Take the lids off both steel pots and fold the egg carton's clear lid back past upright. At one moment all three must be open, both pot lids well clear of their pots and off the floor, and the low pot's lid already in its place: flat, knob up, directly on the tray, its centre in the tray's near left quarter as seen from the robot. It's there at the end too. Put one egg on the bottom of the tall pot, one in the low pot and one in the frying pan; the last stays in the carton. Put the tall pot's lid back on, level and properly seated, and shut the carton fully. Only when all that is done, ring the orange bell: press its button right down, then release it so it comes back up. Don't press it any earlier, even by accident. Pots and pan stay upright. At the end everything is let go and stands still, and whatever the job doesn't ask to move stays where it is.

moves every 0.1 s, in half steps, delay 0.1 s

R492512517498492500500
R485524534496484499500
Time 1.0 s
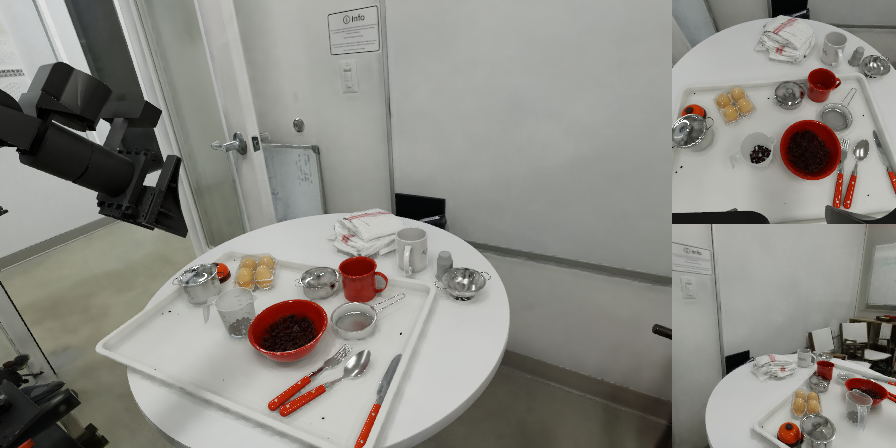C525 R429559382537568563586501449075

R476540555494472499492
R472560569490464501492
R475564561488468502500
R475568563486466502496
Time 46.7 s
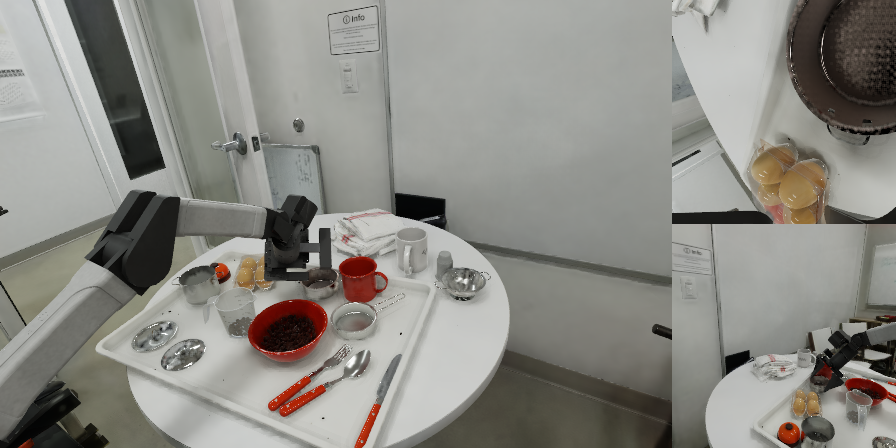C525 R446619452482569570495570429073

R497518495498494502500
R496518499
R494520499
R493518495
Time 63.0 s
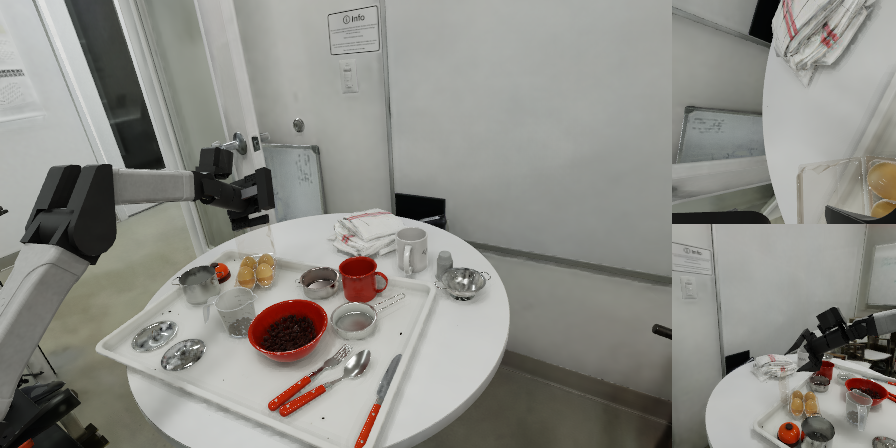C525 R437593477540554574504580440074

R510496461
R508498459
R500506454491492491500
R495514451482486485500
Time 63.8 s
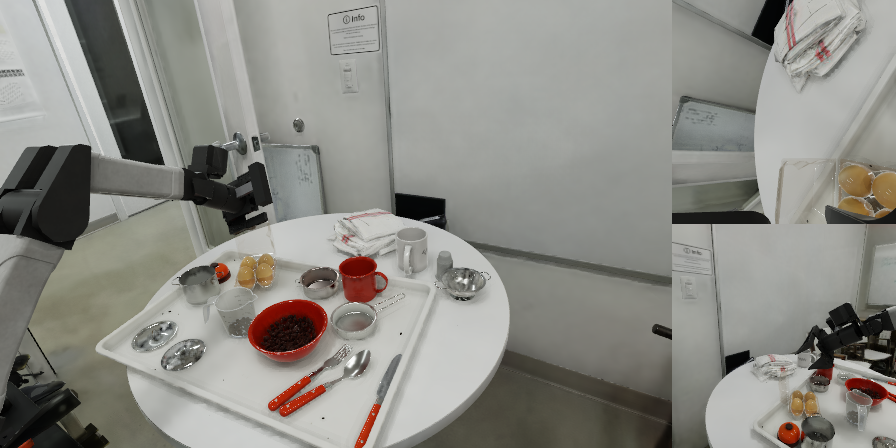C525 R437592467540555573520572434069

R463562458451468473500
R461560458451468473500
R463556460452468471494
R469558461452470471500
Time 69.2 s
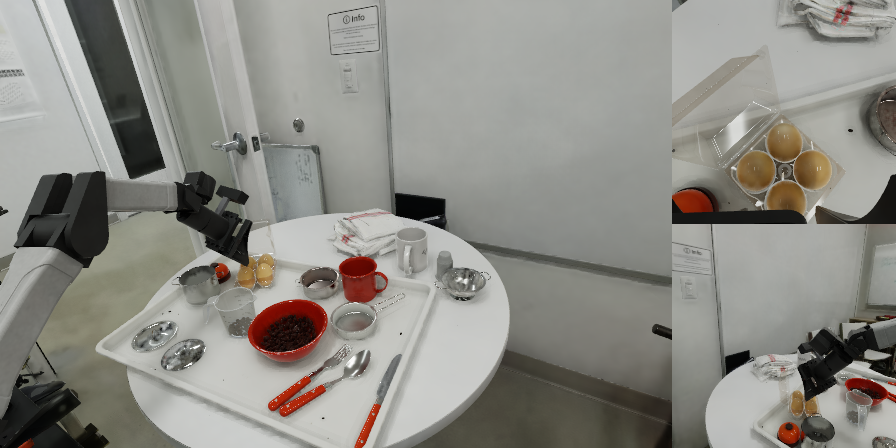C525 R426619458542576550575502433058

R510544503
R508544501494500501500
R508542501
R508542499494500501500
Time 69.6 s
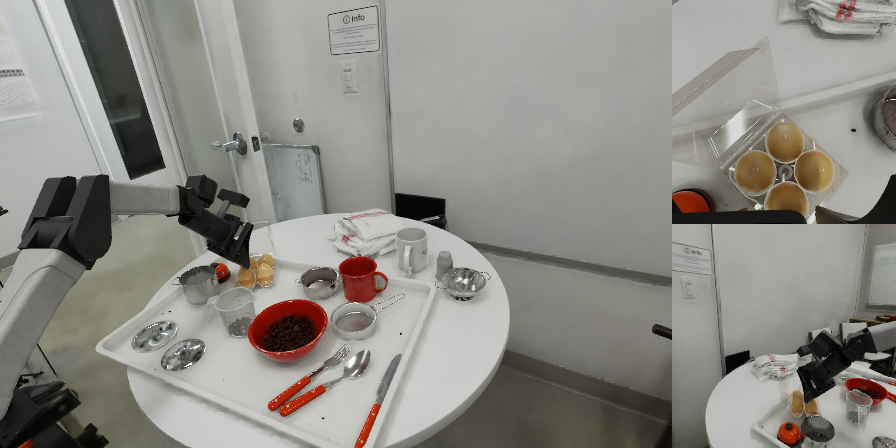C525 R426622458542577549575501434058

R506538499
R508532501
R508526501
R508524501
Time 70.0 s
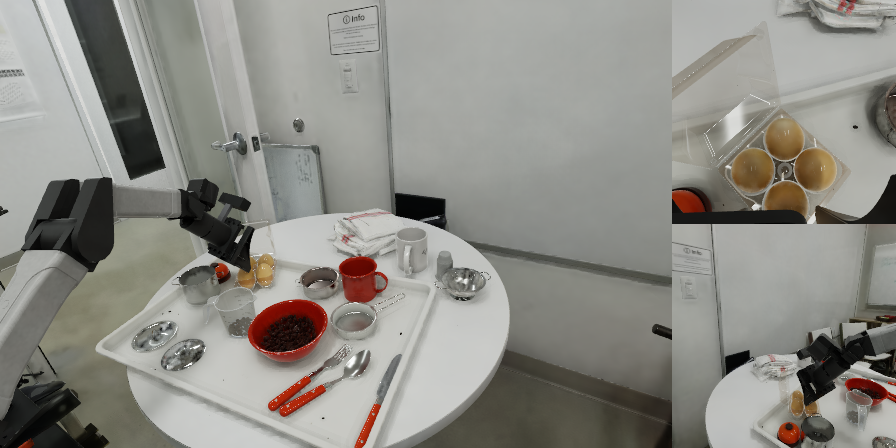C525 R426624458542577548575500434058

R508524501
R508524501
R506522499
R505516497
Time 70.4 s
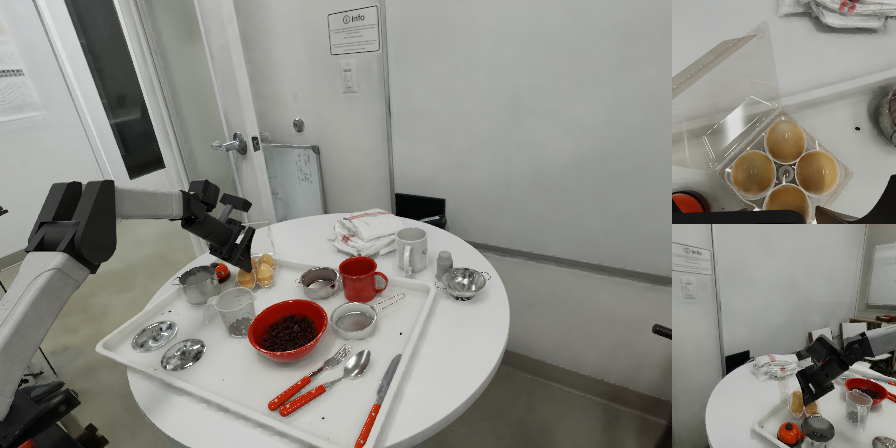C525 R427626459542577547575500433058

R503508496
hold
R498496500
R498496500
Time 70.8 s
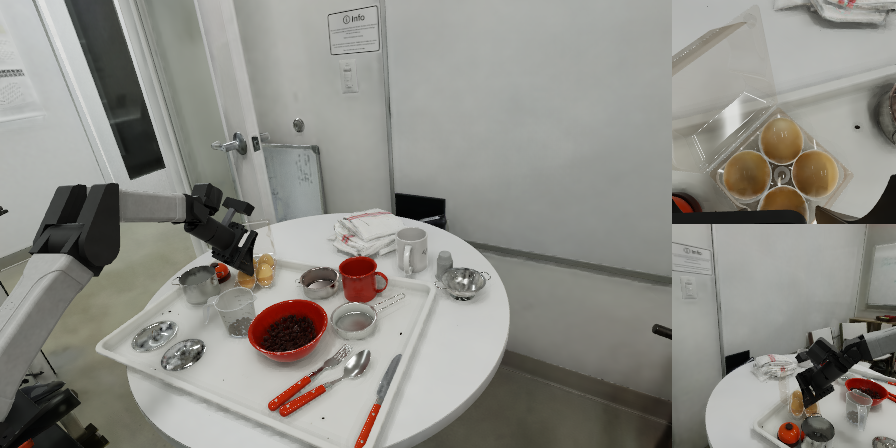C525 R428627458542578547575500433058

R496498497
R497502495
R497504493
R497502495
R497502493
R497502493
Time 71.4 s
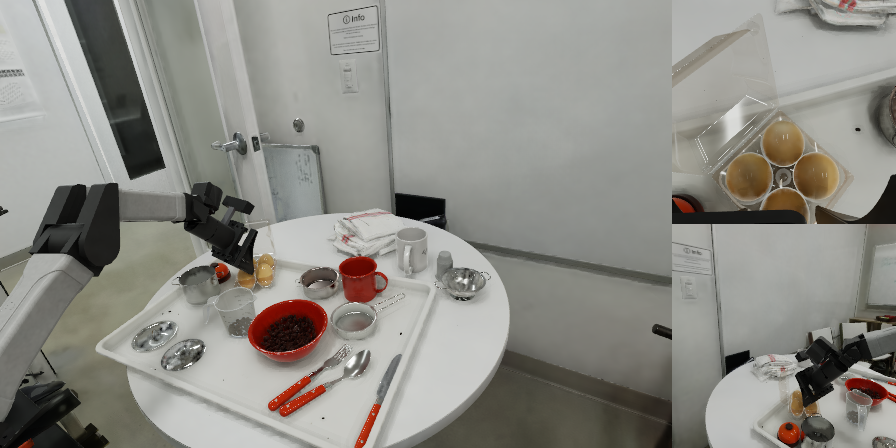C525 R428626459542577547575500433058

R499502496
R499502496
R499502496
hold
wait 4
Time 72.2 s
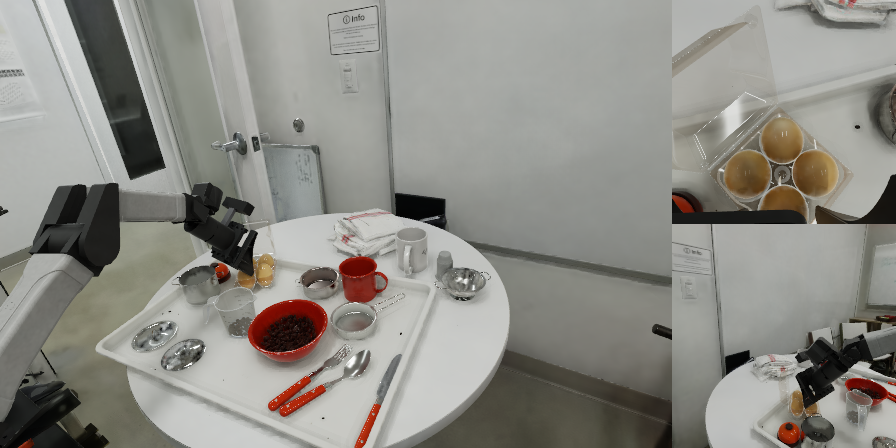C525 R427627458542578546575499433058

R500496502
R500494502
R500494502
R500494502502500500468
R500494502502500500468
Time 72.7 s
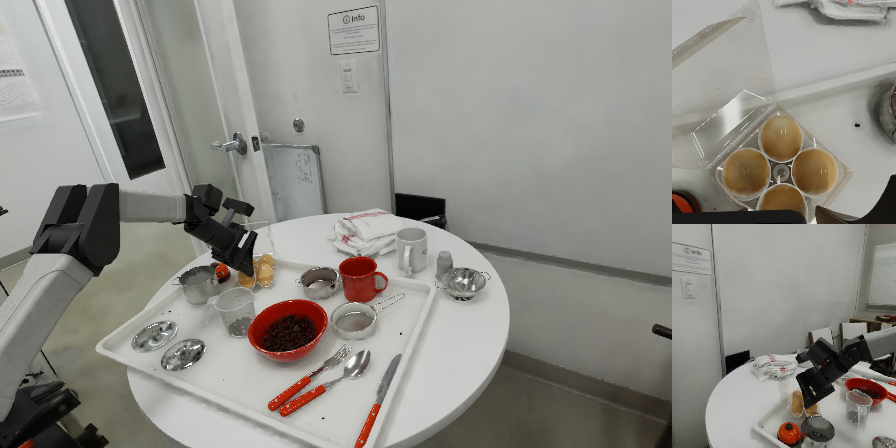C525 R427627458542578546575499434043

R500496502502500500482
R501494504502500500491
R501494504502500500491
R501494504502500500491
R502494502
R499494504
R502494502
R500494502
R502494502
R502494502
R502496502
R502496502
R502494502
R502496502
R502496502
R502496502
R500496502
R500496502
R500496502
R500496502
R500496502
R500496502
R500496502
R500496502
R500496502
R502496502
R502496502
R502496502
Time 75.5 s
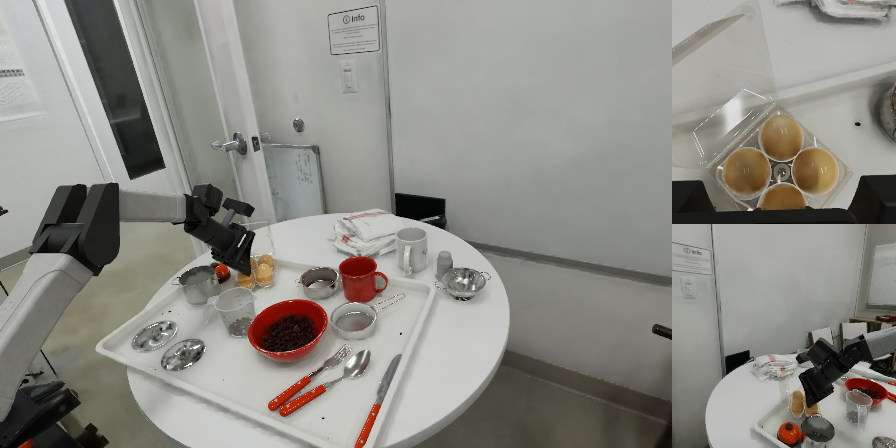C525 R427627458541578546575500434035

R501496504
R503472508506500499490
R504448515510500497490
R503416519515500496490
R505394521517500496490
R504378515513500496490
R503372507507500497490
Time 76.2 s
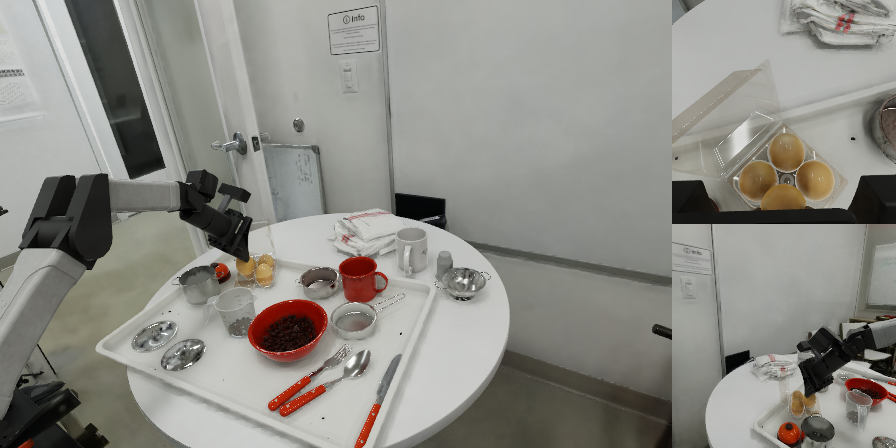C525 R428613461543573553575504434035

R523388479500502500490
R541410449493502503490
R560458422485502504490
R571500413481504503490
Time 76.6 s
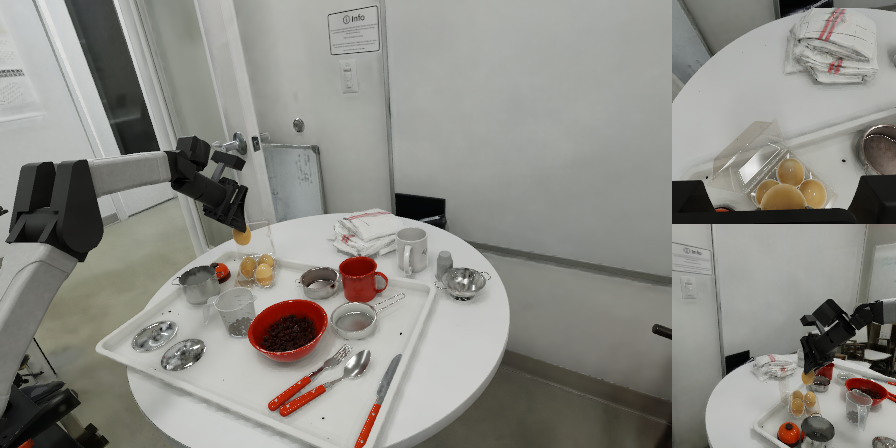C525 R433593460544569558574509433035

R567538411477502505490
R537550441481498505490
R531544452485496506490
R536526457492496503490
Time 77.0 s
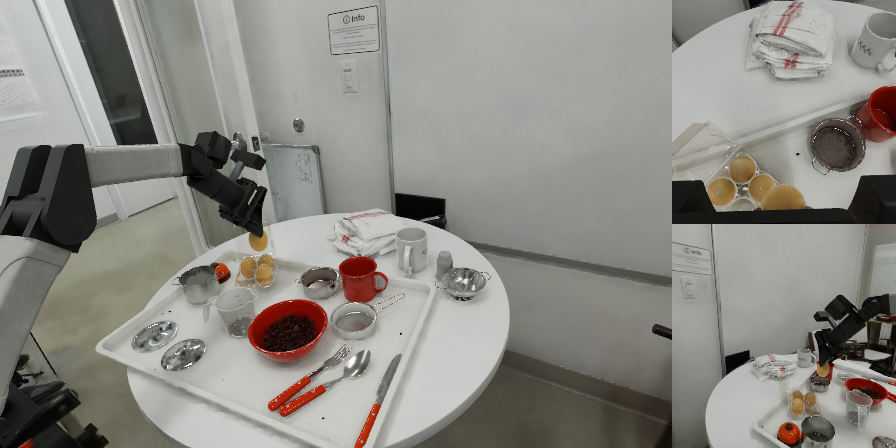C525 R445598447544576548571504429035

R547514450493496503490
R542502463
R556500463
R556506459498498500490
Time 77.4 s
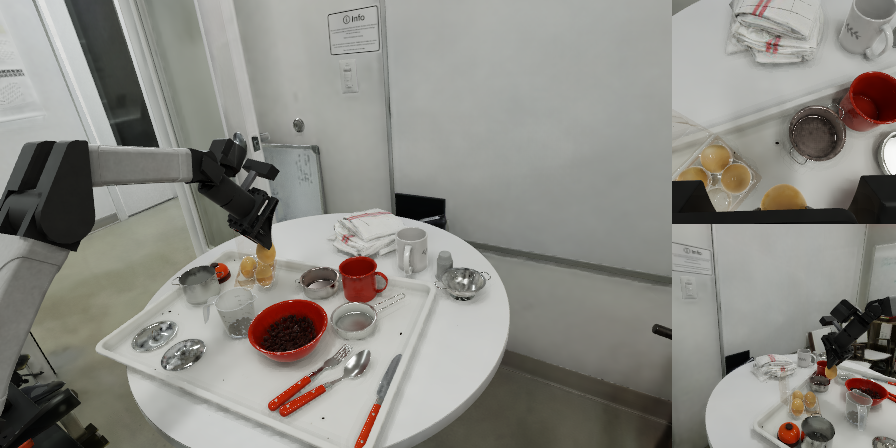C525 R451600439543578546570503429035

R555514451
R542512463
R544514460496498501490
R548512460496498501490
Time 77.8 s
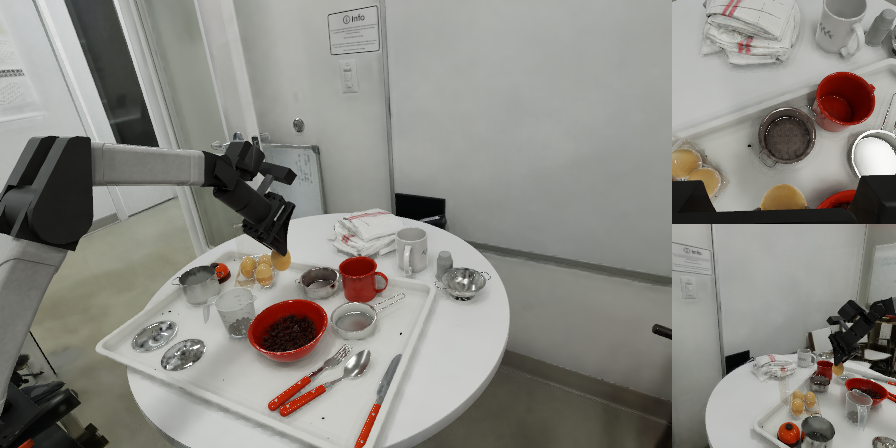C525 R459601431542579544569503428035

R555512453496496501490
R544512460
R549512456494498501490
R549514454494496501490
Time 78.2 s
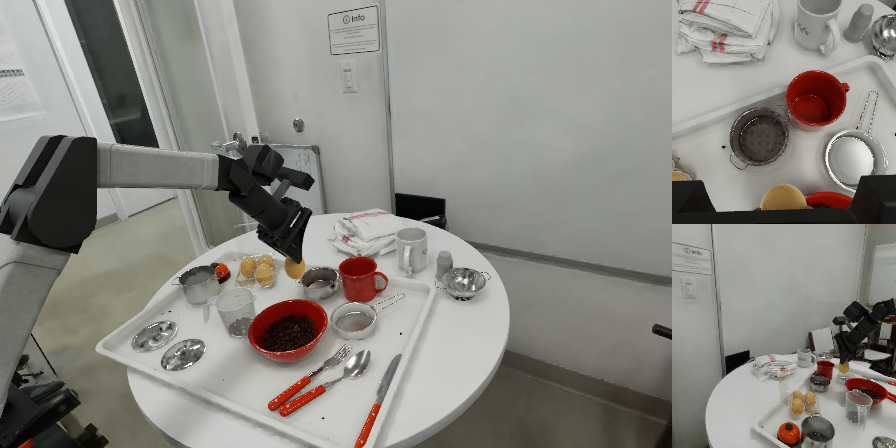C525 R469602423542580542568503426035

R554516449493496503490
R540516459493496503490
R543520456493498503490
R536522459492496503490
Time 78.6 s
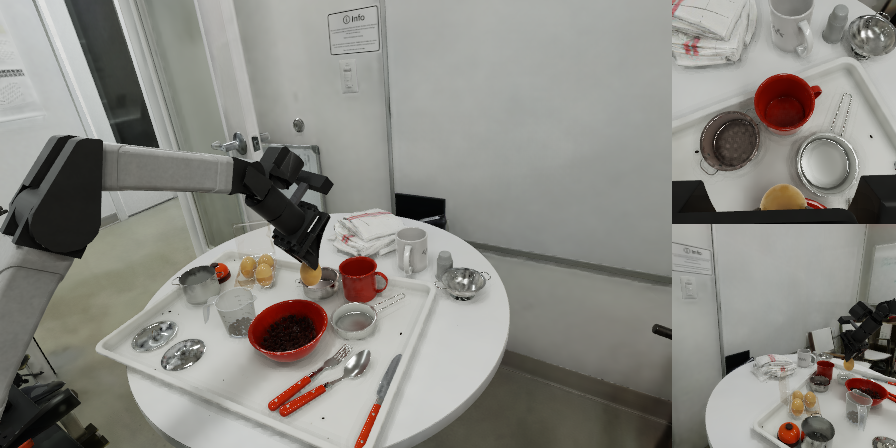C525 R478603416543581541567502426035

R532524460491496505490
R530526462491496505490
R523526469491496505490
R518528474491496507490
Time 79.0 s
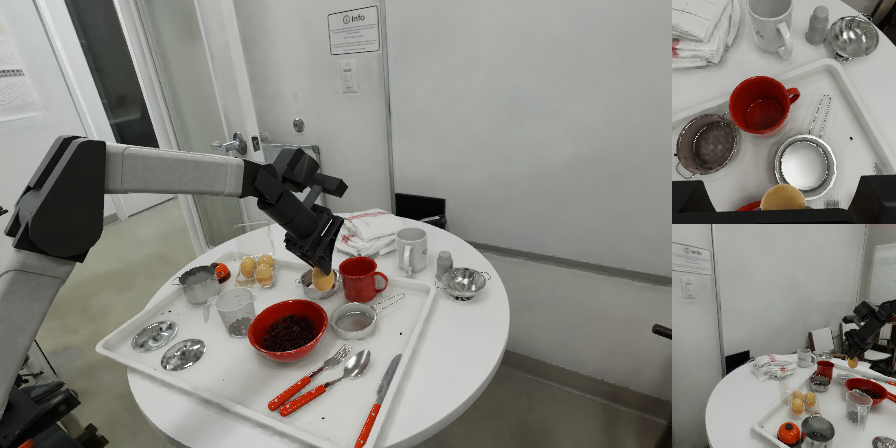C525 R484603410543581540566502425035

R511528481491496507490
R508530483491496507490
R508532483491496507490
R509534481489496507490
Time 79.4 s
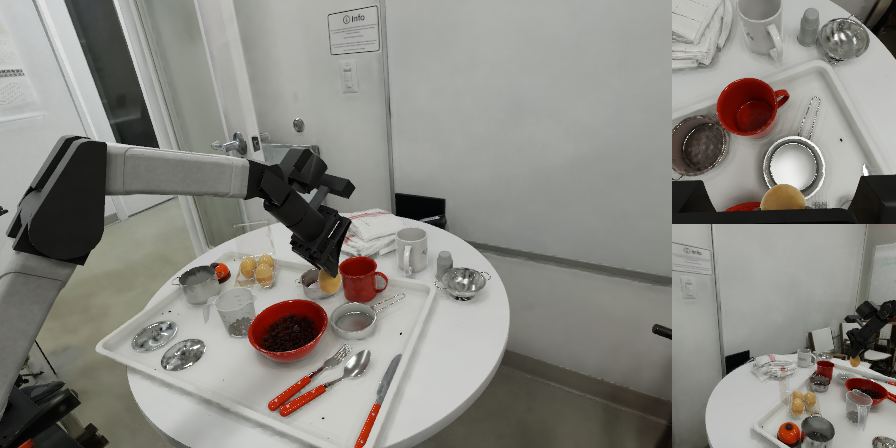C525 R486602408543581540567502426035

R508534483489498509490
R508536483489498509490
R506538487491498509490
R498546488488498510490
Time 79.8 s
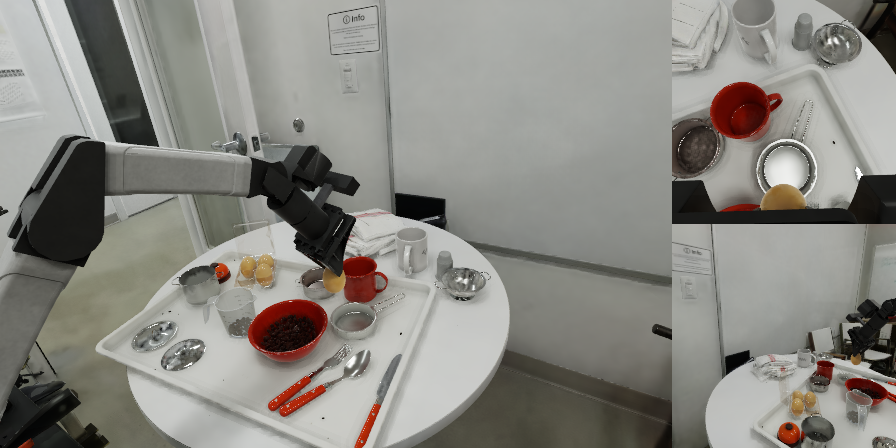C525 R488600407544580541567501426035

R493550489488498510490
R491550491488496510490
R493550493488496510490
R493550493488498510490
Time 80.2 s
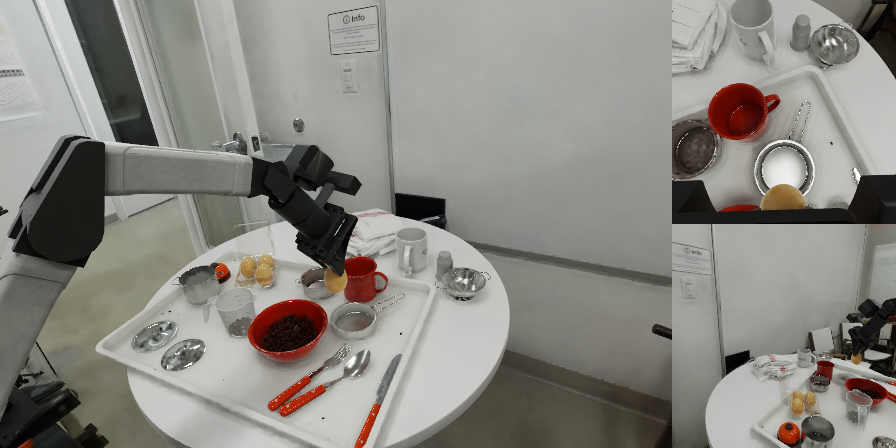C525 R489601406543580541567501426035

R493548493488498510490
R491540491491498509490
R493522493493500505490
R498504498
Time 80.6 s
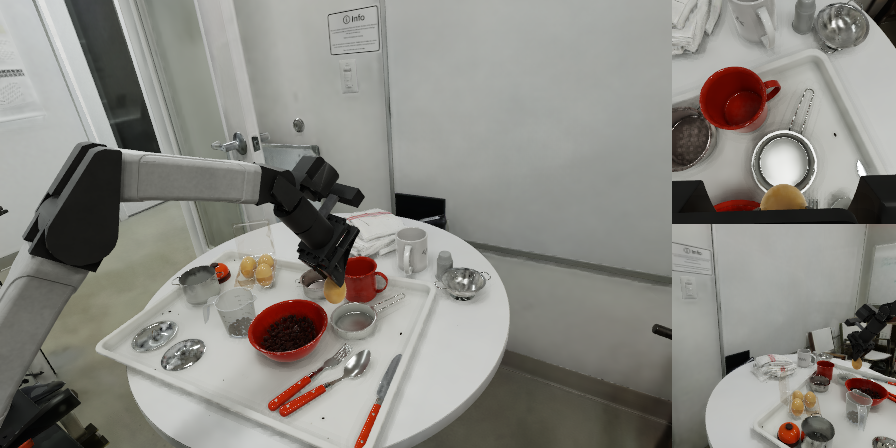C525 R487607405539585536568501426035

R504494503
R505492505
R505494505
R504494503
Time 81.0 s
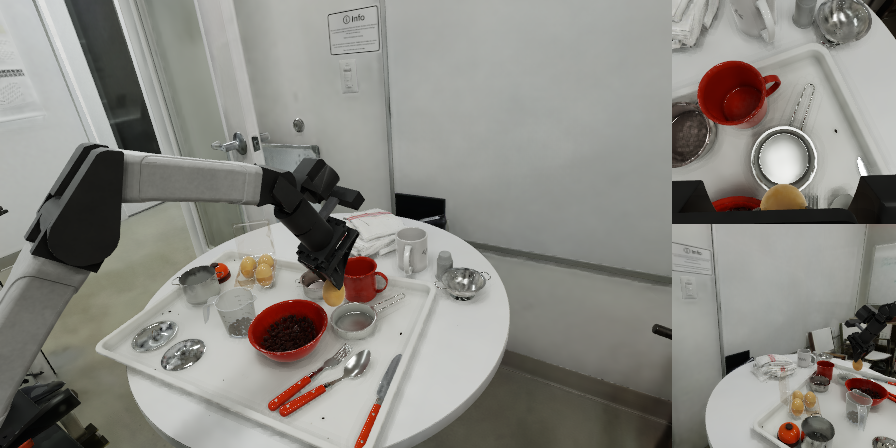C525 R488607405539584537568501426035

hold
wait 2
R515516510
R528534518
R540554528
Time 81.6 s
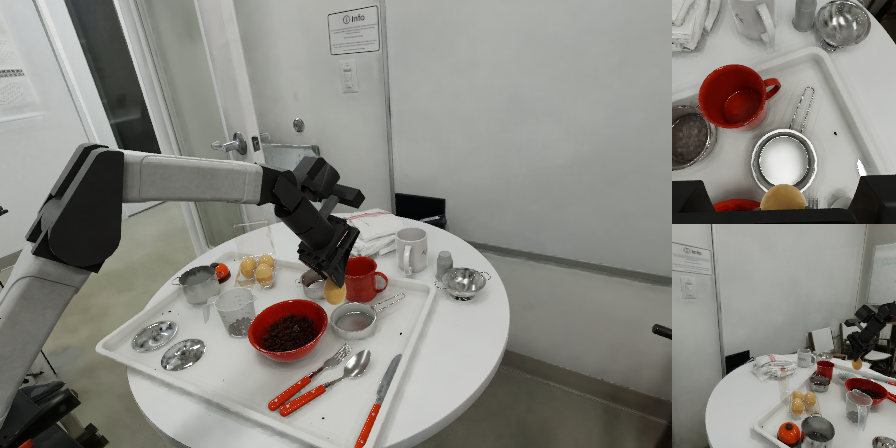C525 R490607407540584538568501426035

R539566524
R530556516
R521548507
R516536502
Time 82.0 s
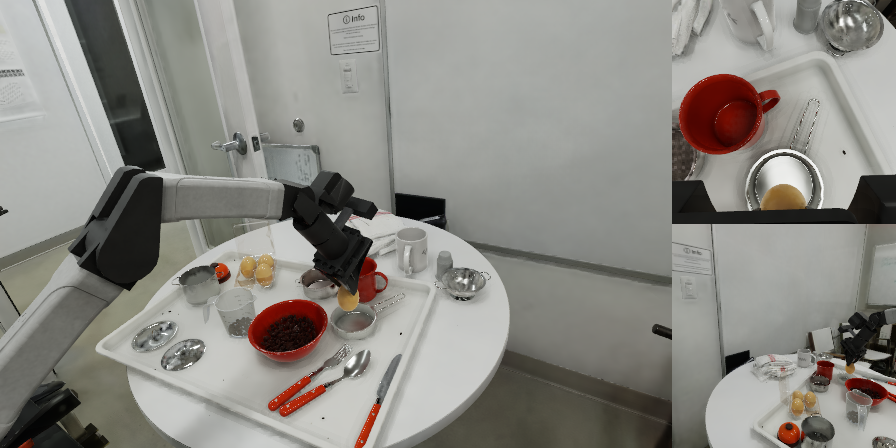C525 R494617411539584537568501426035

R512532502
R512530502
R514526502
R516520504
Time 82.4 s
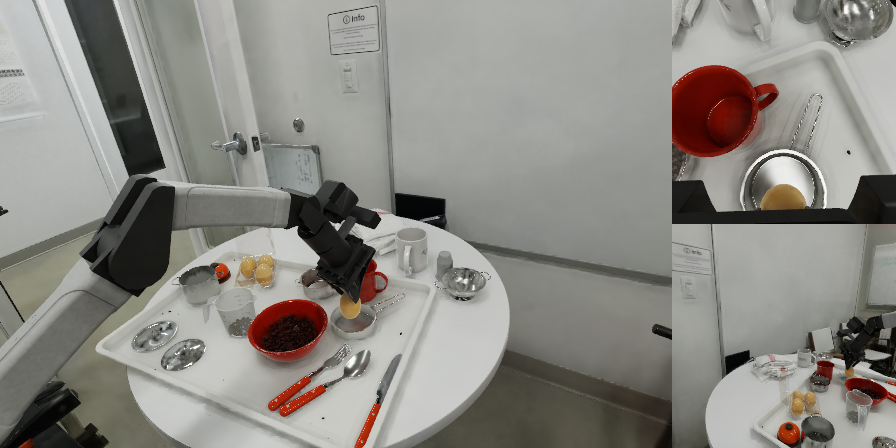C525 R494622410538586535567501426035

R516516504505502497490
R515516506505502495490
R515518506505502495490
R514524504505502497490
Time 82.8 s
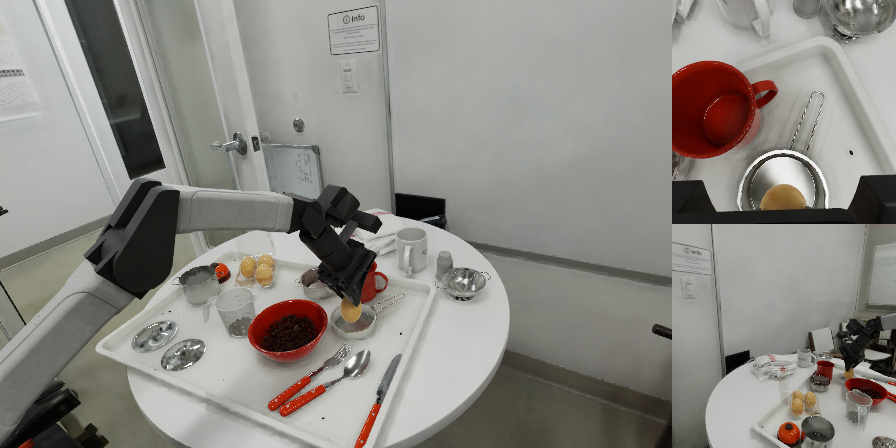C525 R495623411539585536567501426035

R508526501
R506528499
R505526497
R505524495
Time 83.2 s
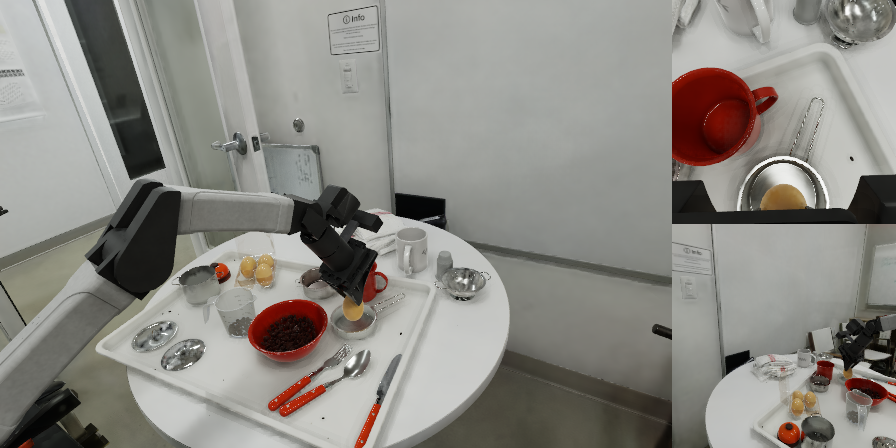C525 R496623412539584537567501426035

R505522495
R505520497
R503520494
R499518496
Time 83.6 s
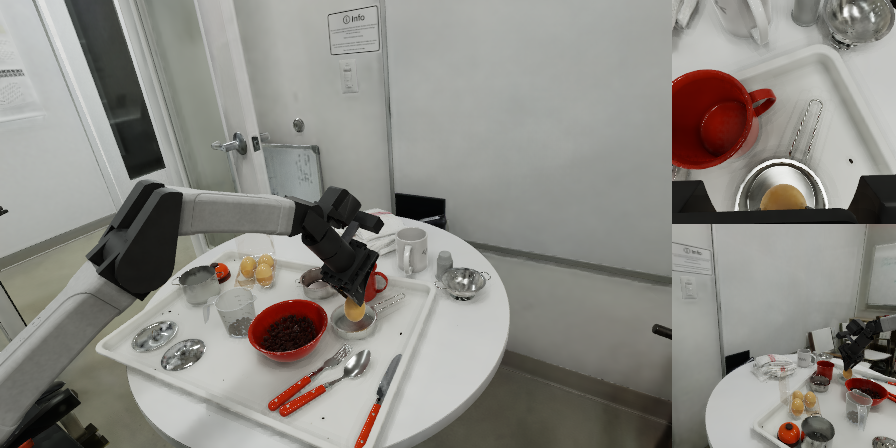C525 R497624411540584537567501426035

R496512497
R496504499
hold
R500496502
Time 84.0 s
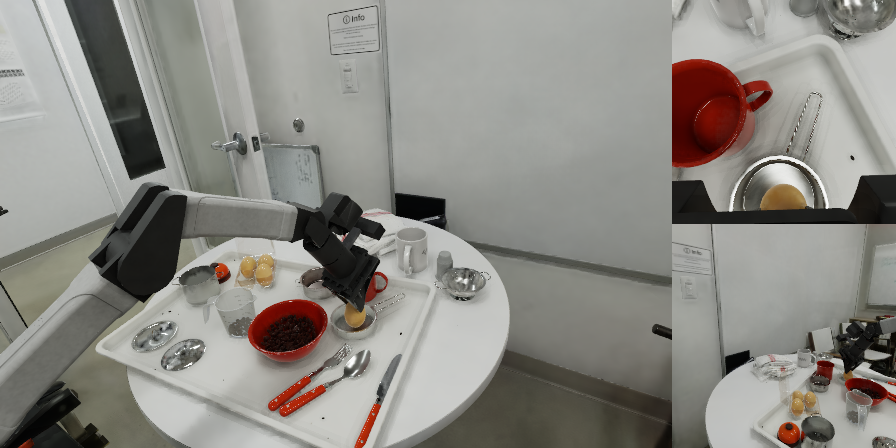C525 R496627411539584536567501426035

R499492504
R499492504
R499492504
R500492502
R500492502
R502492502
R500492502
R500494502
R500494502
R502494502
R500494502
R500494502
R500494502
R502494502500500498515
R500494502500500498515
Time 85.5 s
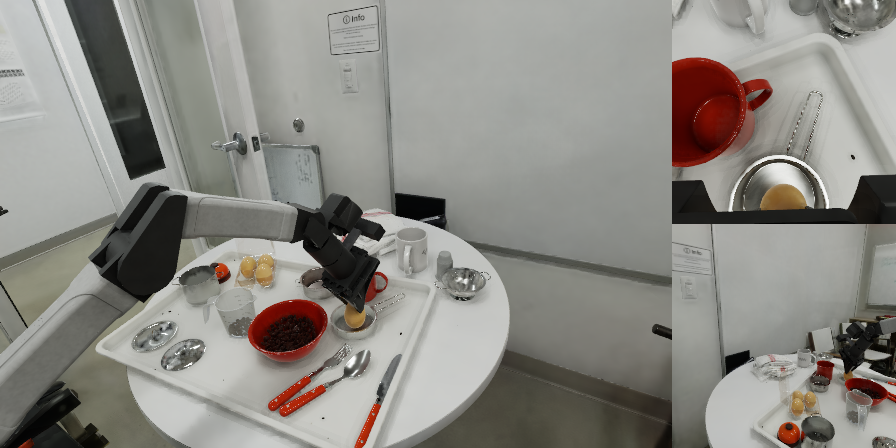C525 R496627411539584536567501425037

R500494502500500498512
R502494500
R502494500
R502494500
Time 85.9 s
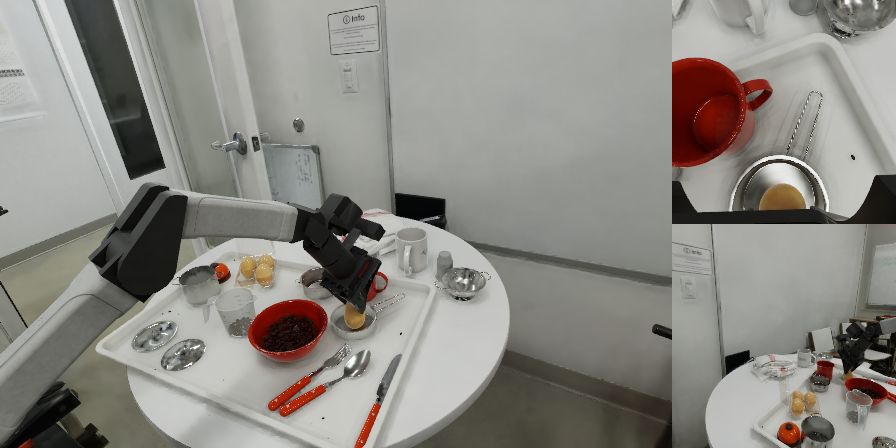C525 R496627411539584536567501425048

R502494500
R502494500
R502494500
R502494500
R502494500
R502494500
R502494502
R500494502
R502494502
R502494500
R502494500
R500494500
R500496502
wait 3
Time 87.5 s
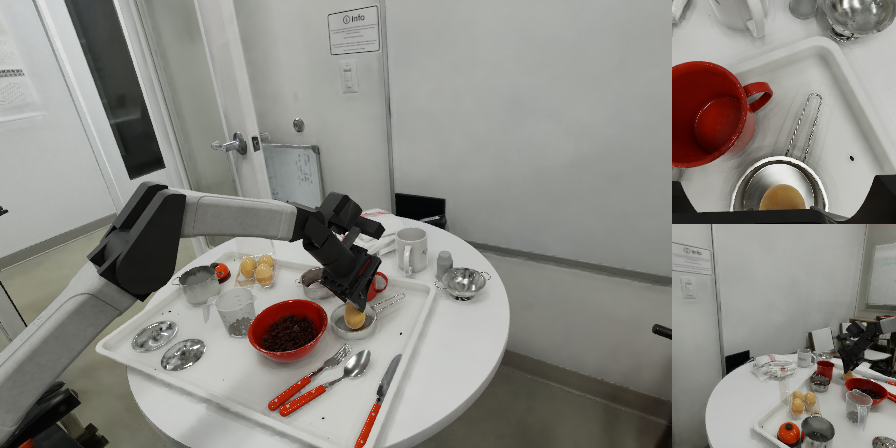C525 R496626411540584537567501425048

hold
R504478503502500498500
R507454507505500495500
R511422510507498491500
R512396512510498489500
R482394528507490491500
